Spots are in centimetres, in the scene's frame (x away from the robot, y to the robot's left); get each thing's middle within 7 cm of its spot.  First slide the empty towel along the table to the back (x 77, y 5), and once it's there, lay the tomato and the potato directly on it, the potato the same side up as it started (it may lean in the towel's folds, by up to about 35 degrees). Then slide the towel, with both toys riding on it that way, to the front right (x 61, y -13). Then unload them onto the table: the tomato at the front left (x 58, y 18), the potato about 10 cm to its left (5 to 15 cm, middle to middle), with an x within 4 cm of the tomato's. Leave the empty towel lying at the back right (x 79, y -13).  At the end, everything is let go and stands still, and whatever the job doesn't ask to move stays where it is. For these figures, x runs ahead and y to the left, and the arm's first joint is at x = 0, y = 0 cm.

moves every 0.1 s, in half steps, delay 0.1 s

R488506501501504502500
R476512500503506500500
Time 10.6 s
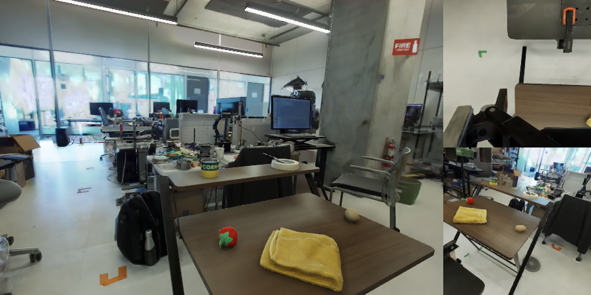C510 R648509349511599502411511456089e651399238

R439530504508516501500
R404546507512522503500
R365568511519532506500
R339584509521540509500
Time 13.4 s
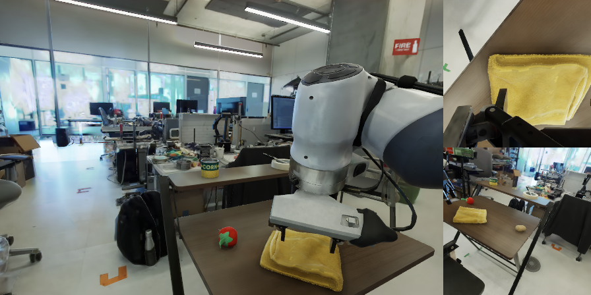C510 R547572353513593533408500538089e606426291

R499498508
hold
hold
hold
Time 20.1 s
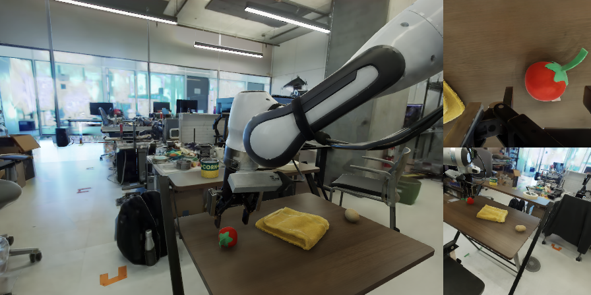C510 R509580384491599511407495464077e601467312

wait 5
R499510498500504500500
R497522500498508501500
R494542502498512501500
R490560507498518501500
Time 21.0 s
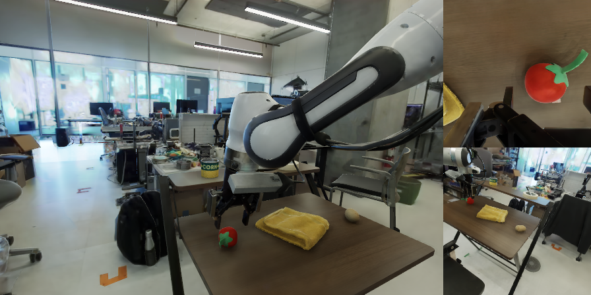C510 R509582384491599510406494465077e601469312

R487558509500520503500
R485552510501520502500
R485534510503514500500
R487520512504510502500
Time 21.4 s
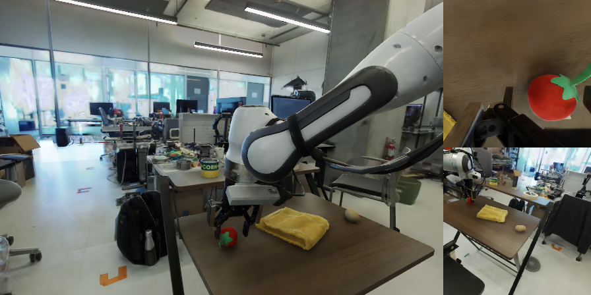C510 R509589384490599508405493471077e600474312

R488510511506508501500
R491504511506508501500
R491504509504508499500
R491504509504506499500
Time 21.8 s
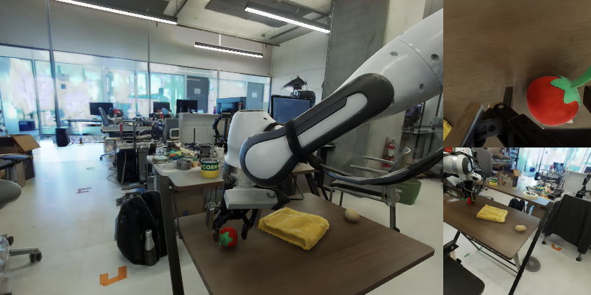C510 R508590384490599508404492472077e599477312

R493504507504506499460
R495502506504506499460
R496502505504506499460
R495502503504504499460
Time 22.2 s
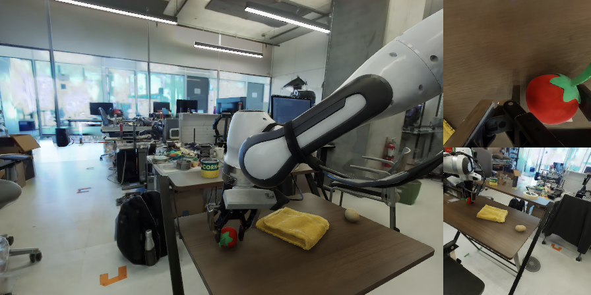C510 R508591385490599509404493473058e599477311

R495500503503502500460
R497500502501502502460
R500500503501502502460
R502500503501500502460
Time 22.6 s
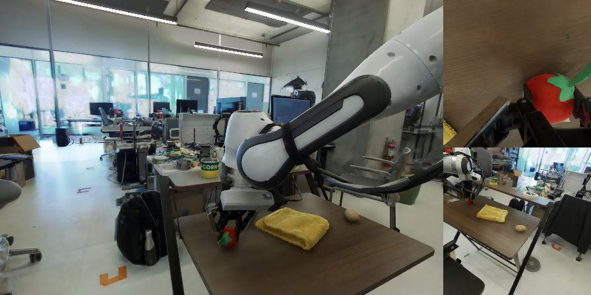C510 R507591385491599510404493475042e598477311

hold
hold
R502502496
R502502496
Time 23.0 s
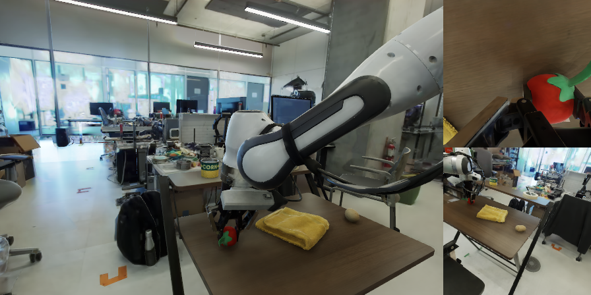C510 R507591386490599511403493475042e598477311

R502502496
R502500496
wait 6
R503484500
R502472499
R514438502
R525408504
R565400512
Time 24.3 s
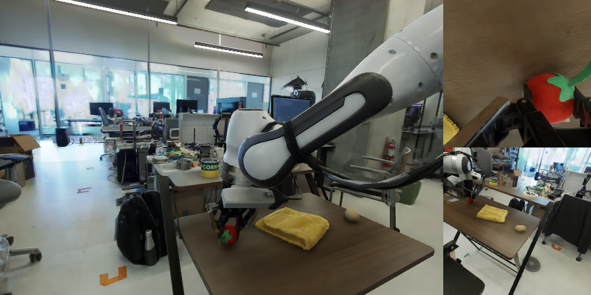C510 R507588386490599511404493475042e599475311

R603404520498500497490
R642434523
R662460524497498495490
R671480522
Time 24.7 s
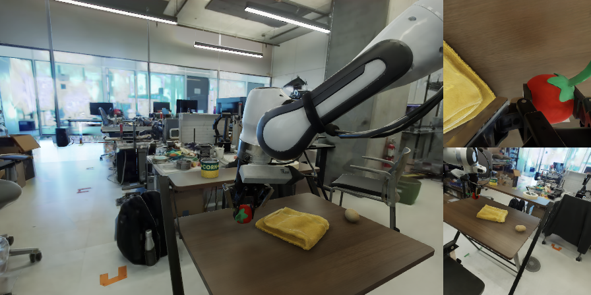C510 R524576394491599512403494476042e609461314

R670490521498498497490
R657496520
R646498521502498496490
R604514511
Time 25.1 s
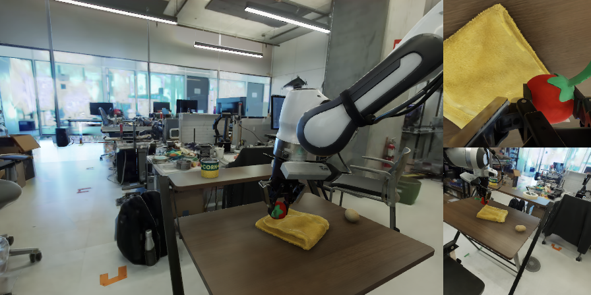C510 R549577399493599512403496476042e621453317

R565530505
R525530497
R502526496
R490518500
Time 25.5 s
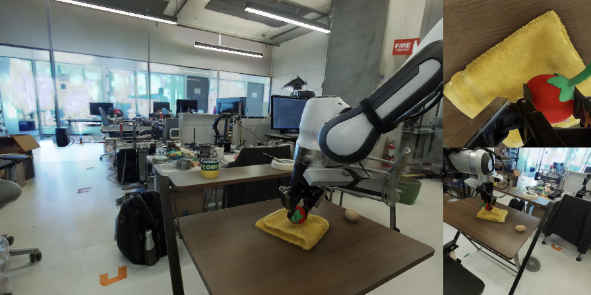C510 R559581400494599512403497477042e625451317

R487514507
R487510509
R488510511
R488508511503496500534
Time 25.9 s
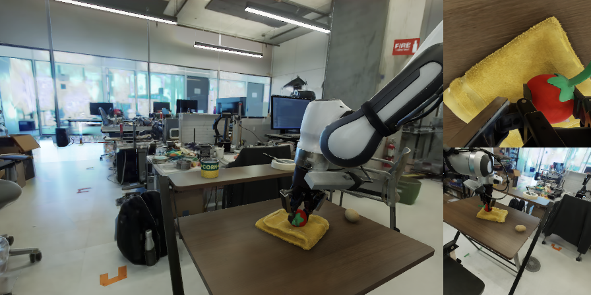C510 R559582399493599511403496476042e625452318

R487508512503496500534
R487506512503496500534
R487504512503496500526
R490490510502496499515
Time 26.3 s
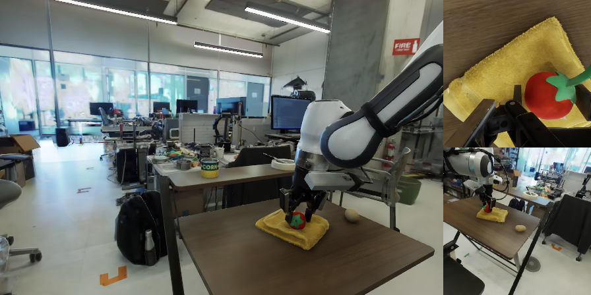C510 R559583399493599511403496476065e625452318

R491476509502498499506
R504448509
R517422510
R531418512500504500500
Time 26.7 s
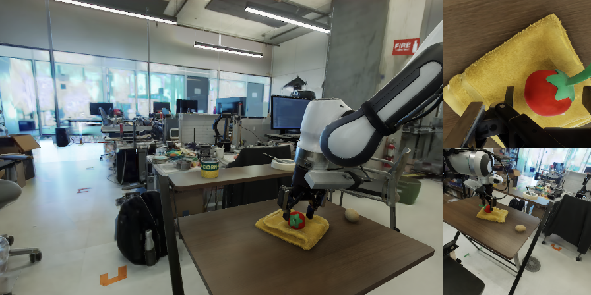C510 R559581400493599513403496475075e626451317

R547424508497510500500
R580442516494522499500
R606458525492534499500
R635472541492544499500
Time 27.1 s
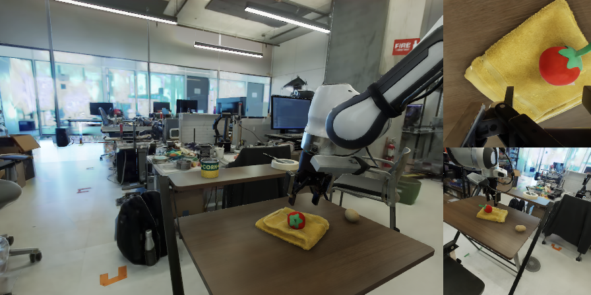C510 R565572404492599514402495482075e629445315

R653482552492550499500
R661488559492554499495
R660490562492554499495
R647492564493554500494
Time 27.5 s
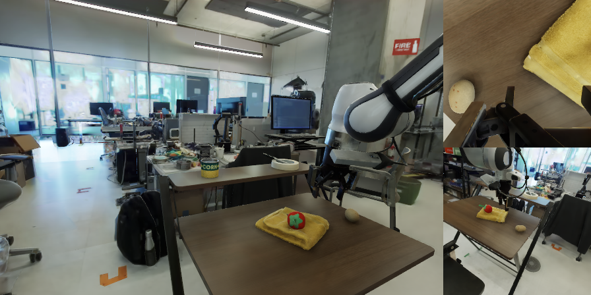C510 R592570414496599513400495508070e637443316

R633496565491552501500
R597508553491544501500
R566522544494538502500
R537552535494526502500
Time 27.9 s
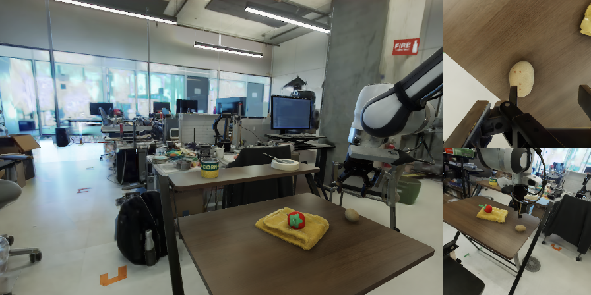C510 R611569421498599513404495528068e642444317

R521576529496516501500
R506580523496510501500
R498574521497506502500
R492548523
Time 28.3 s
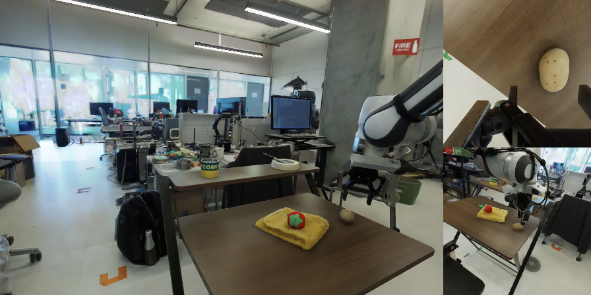C510 R617578423499599510406495535068e644450319

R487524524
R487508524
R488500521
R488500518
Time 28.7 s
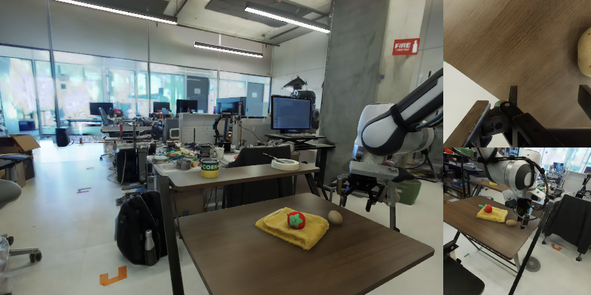C510 R617583423498600510407495535068e644455321

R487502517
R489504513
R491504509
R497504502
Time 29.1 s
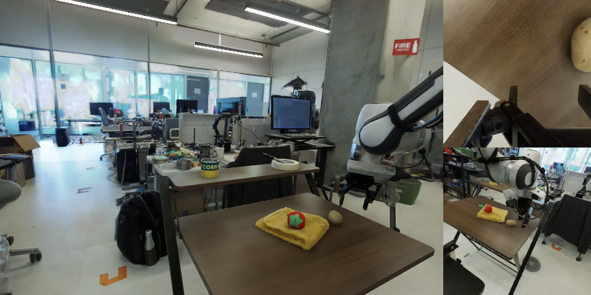C510 R616582426498599511407494536068e643456321

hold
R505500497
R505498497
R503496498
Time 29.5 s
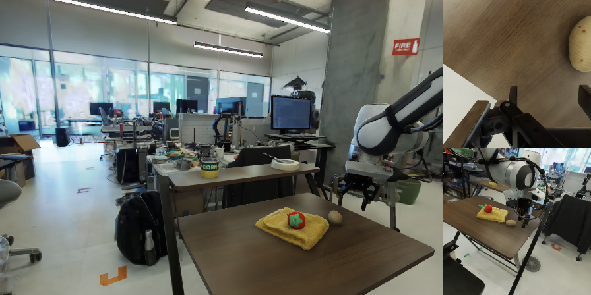C510 R615583426498599511407494536068e643457322

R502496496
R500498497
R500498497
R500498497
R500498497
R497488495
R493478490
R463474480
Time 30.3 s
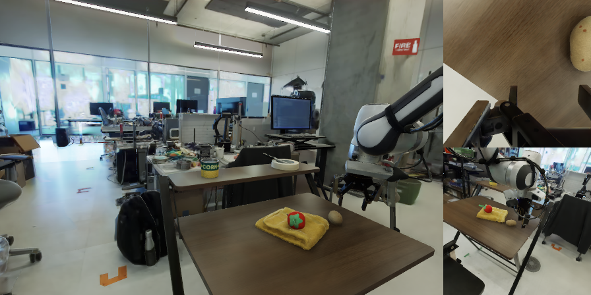C510 R615583426498599510407494536068e642457322

R435470468
R413480454
R404490446
R432506453
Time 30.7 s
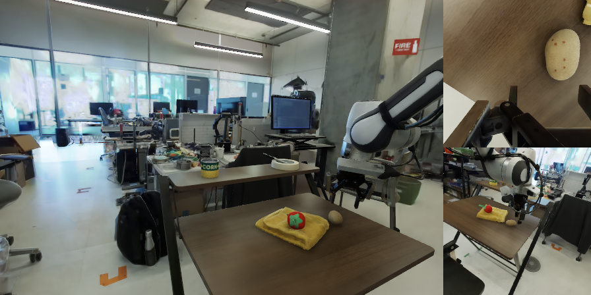C510 R606581424498599511407494536068e639455321

R463516465
R493522480
R507524493
R507536500
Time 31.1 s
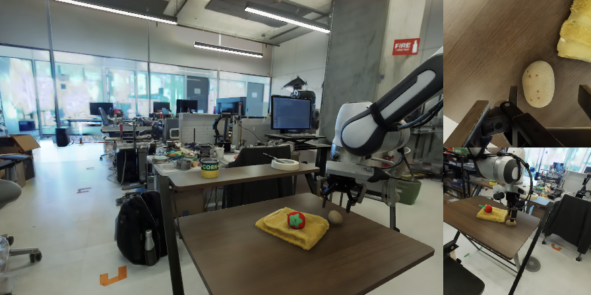C510 R598583419499600509407496536068e634455320

R501550504503500505500
R496548505503500505500
R494542509506500505500
R493530515506500505500
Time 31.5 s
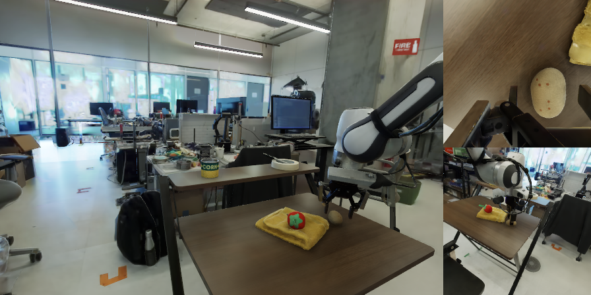C510 R599588418499600508407497537068e634457321

R493520517505498504500
R492514516505498504500
R492512516505498504500
R492510513505498504500
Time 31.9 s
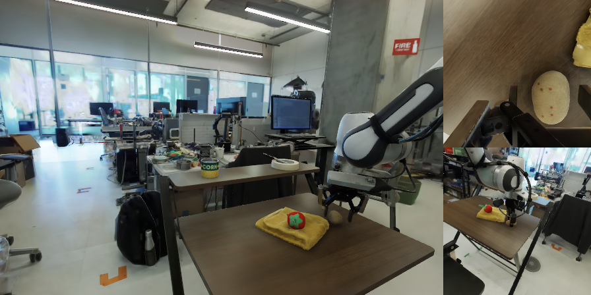C510 R600590418499600508407496537068e634459322

R494510512
R494510512505498504460
R494508512505498504460
R494508509504498502460
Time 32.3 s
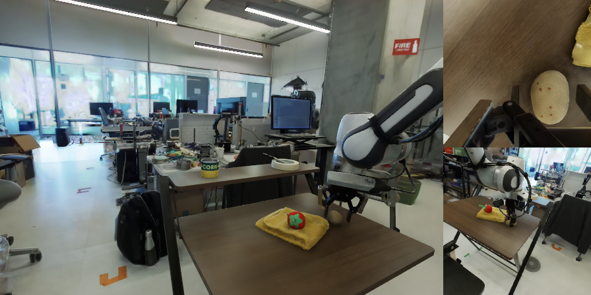C510 R599590419499600509407495537059e634459322

R496506508501498502460
R498502504501498502460
R498500504501498502467
R498498501500498500469
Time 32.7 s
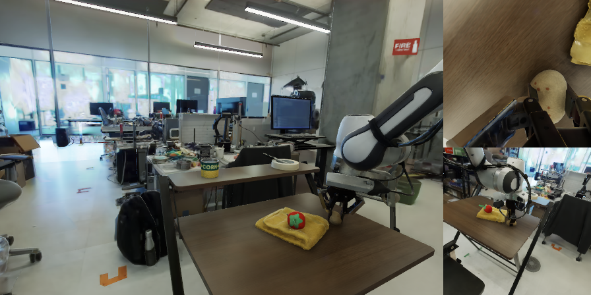C510 R599591420498599510407494537031e634460322

R499498498500498500469
R500500497500498500469
hold
hold
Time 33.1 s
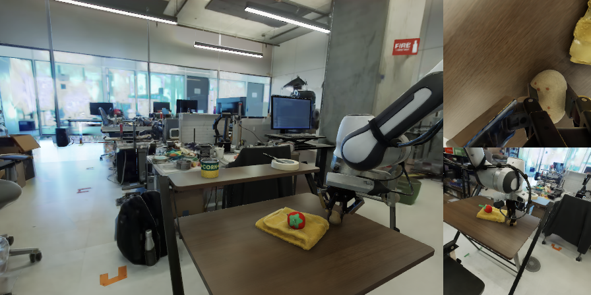C510 R599591420498599511407494536031e634460322

R499484496
R498470497
R486442498
R473416497
R458412493497494500490
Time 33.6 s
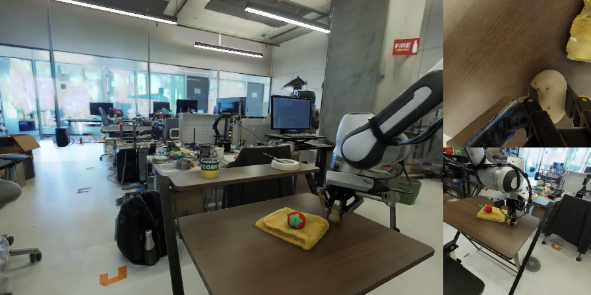C510 R598589421497599512407493536031e633459322

R448420486496490498490
R414440480496478498490
R383460481498470497490
R358476484498466497490
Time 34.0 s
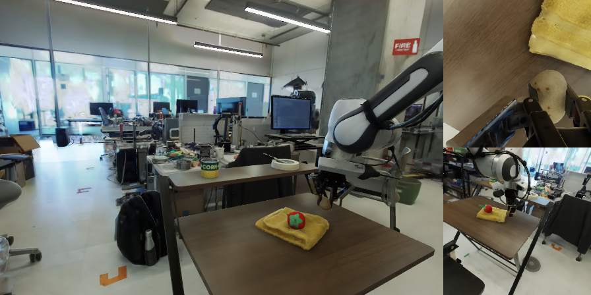C510 R588579422495599513405492529031e630456320

R344488491499464496490
R368502501499468496490
R400514508502472496490
R441536513500482497490
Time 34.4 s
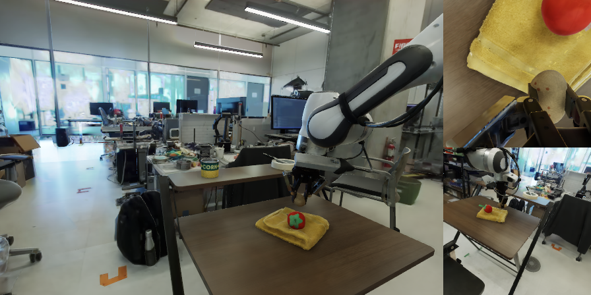C510 R564576419493599513401492512031e621459319

R467550516499490496490
R489550515499496496490
R498544514
R504528512
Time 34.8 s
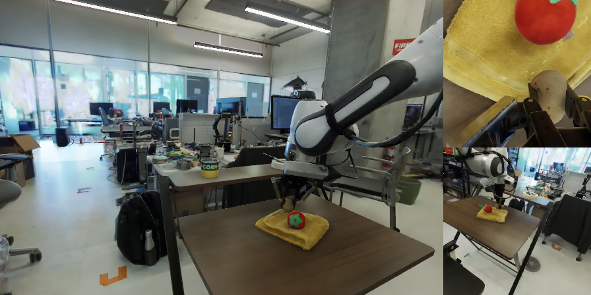C510 R557583420492599513401491506031e617467319

R505514511
R507504510
R506500508
R506500505499500496535
